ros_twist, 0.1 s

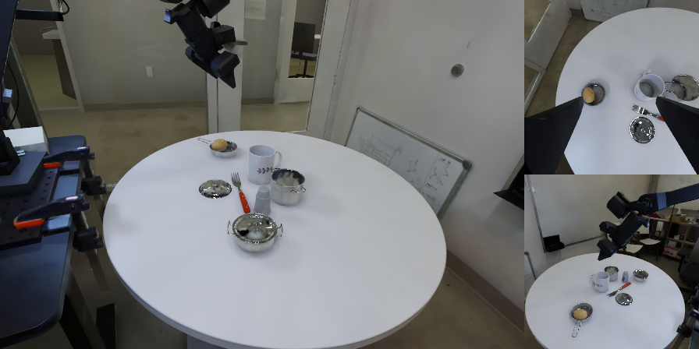R 498 144 286, 52 22 -82, 29 -95 -7, 86. Camera 313 -634 465, 33 79 -51, 94 -34 7

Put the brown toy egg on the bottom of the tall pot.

twist: {linear: {x: 0.048, y: 0.201, z: -0.294}, angular: {x: -0.02, y: 0.36, z: 0.33}}
gripper: {position: 0.086}
